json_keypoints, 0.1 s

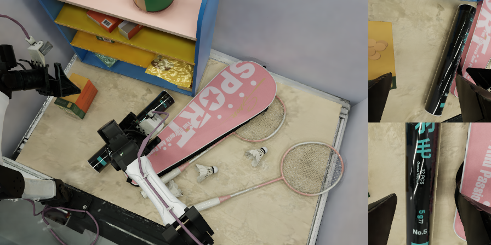R 293 143 118, 61 11 -78, -28 -89 -35, 81. L 338 383 230, 64 -37 -67, -1 -88 48, 85. Camera 135 -106 1047, 27 11 -95, 39 -92 0
{"right": {"points": [219.2, 128.9, 211.6, 307.0, 188.0, 135.5, 278.5, 97.4, 100.0]}, "left": {"points": [260.6, 428.0, 309.8, 337.4, 337.0, 255.1, 338.4, 429.5, 204.3]}}

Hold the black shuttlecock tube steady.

{"right": {"points": [215.7, 138.2, 206.1, 301.2, 195.5, 126.2, 269.4, 105.4, 92.0]}, "left": {"points": [264.5, 422.0, 317.1, 335.7, 325.3, 264.3, 337.2, 415.0, 208.2]}}
